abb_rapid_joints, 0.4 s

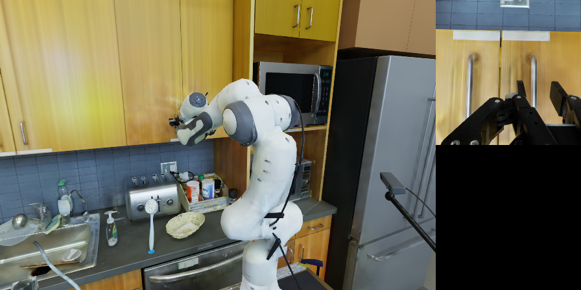R joints -15 -18 18 -129 -22 176 27, 650 68 715, 91 -3 -42, 3 100 -1, 35. Camera -545 410 899, 88 -42 -23, -43 -90 0
MoveAbsJ [-14.8,-17.9,17.6,-128.7,-21.7,176.3,26.8], vmax, fine, tool0;
g_MoveTo 34.7;

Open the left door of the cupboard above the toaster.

MoveAbsJ [-19.2,-10.5,21.8,-121.1,-25.6,176.2,29.8], vmax, fine, tool0;
g_MoveTo 33.8;
